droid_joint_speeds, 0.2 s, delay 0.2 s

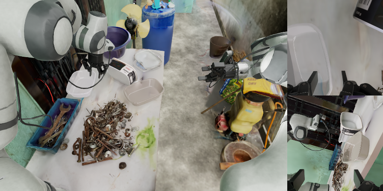R joints -21 53 0 -81 66 74 -67, 618 -265 175, -10 99 -11, 31 -7 -95, 88. L joints -22 28 19 -109 6 135 -7, 630 301 111, 2 22 -98, -6 -97 -22, 46. Camera -78 -21 739, 68 4 -74, 8 -100 1

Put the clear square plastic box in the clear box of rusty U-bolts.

[0.00, 0.00, 0.00, 0.00, 0.00, 0.00, 0.00, 0.00, 0.03, 0.06, 0.03, 0.09, -0.10, -0.07, -0.17, 0.48]
